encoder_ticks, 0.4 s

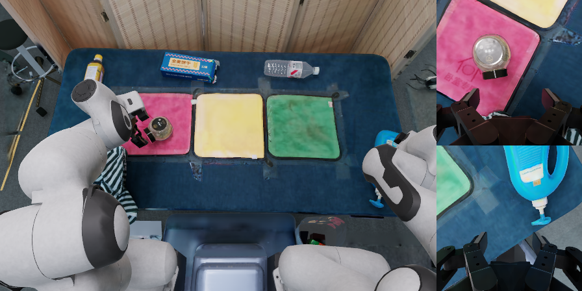R joints -3 -28 -39 -160 -21 136 -32, 290 -470 172, 4 3 -100, -59 -81 -5, 62. L joints 2 -12 9 -153 -17 146 40, 429 307 165, 13 -17 -98, -87 -49 -3, 85. Camera -38 15 1141, 40 2 -92, 3 -100 -1
2016,1728,1606,228,1810,3597,1684,62,2074,1917,2146,309,1854,3707,2506,85

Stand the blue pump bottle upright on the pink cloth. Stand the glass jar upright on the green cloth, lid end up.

2156,1978,1381,293,1922,3762,1275,62,2065,2087,2156,377,1681,3793,2577,85
